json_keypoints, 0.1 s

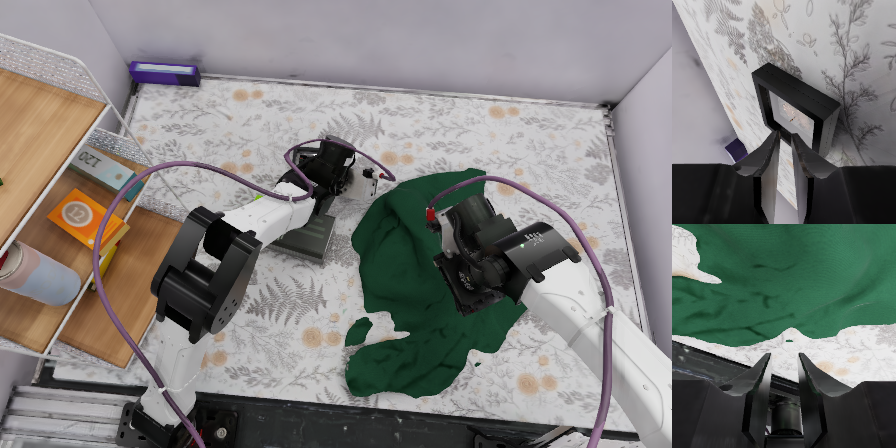R 237 -162 132, 13 7 -99, 50 -86 1, 20. L 534 135 34, 71 2 -71, -71 5 -70, 12. Camera 54 50 854, 39 2 -92, 8 -100 2
{"right": {"points": [221.0, -170.8, 250.7, 226.5, -145.2, 131.9, 246.8, -179.8, 132.1]}, "left": {"points": [449.2, 133.2, 118.5, 522.7, 136.0, 22.4, 545.1, 134.5, 44.7]}}

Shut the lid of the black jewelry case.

{"right": {"points": [221.0, -170.8, 250.8, 226.6, -145.3, 132.0, 246.8, -179.7, 132.2]}, "left": {"points": [444.0, 130.4, 146.1, 521.3, 131.7, 52.9, 543.0, 131.6, 76.4]}}
